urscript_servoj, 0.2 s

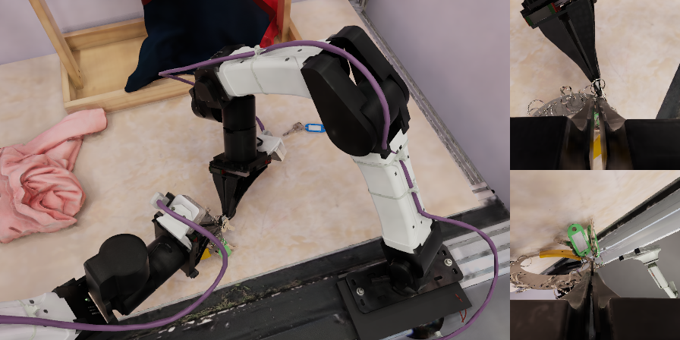R joints 34 122 90 -83 -26 80, 196 -45 78, -57 16 -81, -68 -65 35, 2. L joints -66 78 12 52 -9 -2, 164 -1 93, 53 -81 -24, -84 -55 0, 6. Camera -118 3 724, 50 -15 -85, -30 -95 -1
servoj([0.5940, 2.1326, 1.5794, -1.4494, -0.4569, 1.4009]) # right
rq_move(249) # right
servoj([-1.1596, 1.3595, 0.2153, 0.9009, -0.1572, -0.0358]) # left
rq_move(239) # left

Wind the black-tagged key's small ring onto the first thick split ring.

servoj([0.6074, 2.1184, 1.5824, -1.4533, -0.4327, 1.4384]) # right
rq_move(255) # right
rq_move(255) # left
